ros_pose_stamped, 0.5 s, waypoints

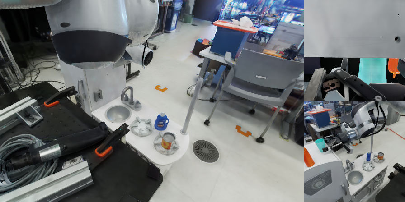R 660 405 412, 1 100 -1, -100 1 0, 85. Camera 166 -335 675, 64 46 -61, 64 -76 10
pose: {position: {x: 0.6597, y: 0.4047, z: 0.4117}, orientation: {x: -0.498, y: 0.505, z: 0.496, w: 0.500}}
gripper: {position: 0.0847}

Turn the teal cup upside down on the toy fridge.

pose: {position: {x: 0.6585, y: 0.4045, z: 0.4119}, orientation: {x: -0.494, y: 0.507, z: 0.499, w: 0.501}}
gripper: {position: 0.0302}
